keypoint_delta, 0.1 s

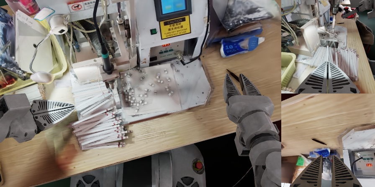R 259 738 305, 1 55 84, -100 0 2, 30. L -193 754 223, 67 64 37, 48 1 -88, 1. Camera 798, 0 94 33, 100 0 0

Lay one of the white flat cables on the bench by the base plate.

R500500500504500500495500500 L500498494498502502502502494
